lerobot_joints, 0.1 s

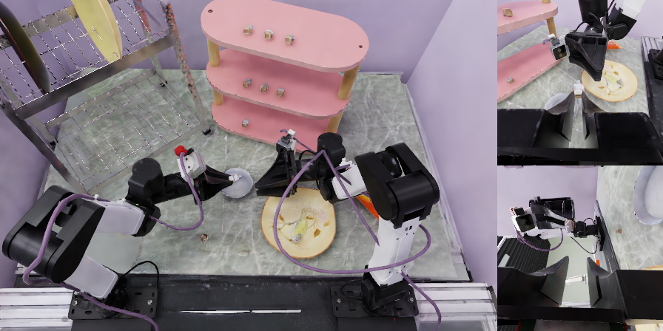R joints 18 110 37 57 -74 79, 251 -39 133, -6 100 -7, -6 -8 -100, 31. L joints -26 87 21 64 46 2, 261 43 150, 31 -95 -3, -95 -31 1, 13. Camera -174 7 947, 51 -2 -86, -1 -100 1
{"right_j1.pos": 17.9, "right_j2.pos": 110.4, "right_j3.pos": 37.4, "right_j4.pos": 57.1, "right_j5.pos": -74.4, "right_j6.pos": 78.6, "right_grip.pos": 36, "left_j1.pos": -26.2, "left_j2.pos": 87.2, "left_j3.pos": 20.6, "left_j4.pos": 63.6, "left_j5.pos": 46.0, "left_j6.pos": 1.7, "left_grip.pos": 15}

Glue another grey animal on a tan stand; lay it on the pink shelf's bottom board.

{"right_j1.pos": 15.7, "right_j2.pos": 96.0, "right_j3.pos": 34.7, "right_j4.pos": 17.5, "right_j5.pos": -63.4, "right_j6.pos": 60.7, "right_grip.pos": 37, "left_j1.pos": -33.3, "left_j2.pos": 94.8, "left_j3.pos": 31.0, "left_j4.pos": 52.2, "left_j5.pos": 13.8, "left_j6.pos": -1.0, "left_grip.pos": 8}
